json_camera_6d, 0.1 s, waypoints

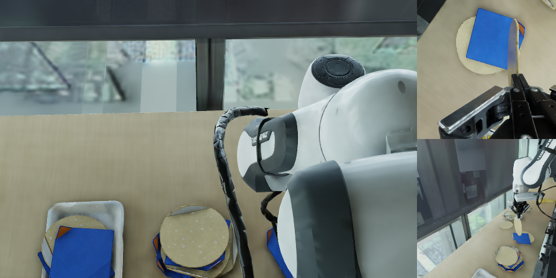R 173 92 1171, 0 54 84, -70 -60 38, 3. Camera 1211, 0 -53 -85
{"arm": {"position": [0.173, 0.092, 1.171], "rotation": [-0.710, 0.596, -0.375, -0.704, -0.598, 0.382], "gripper": 0.003}}

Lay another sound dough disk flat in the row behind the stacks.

{"arm": {"position": [0.173, 0.092, 1.176], "rotation": [-0.709, 0.597, -0.375, -0.705, -0.602, 0.375], "gripper": 0.003}}
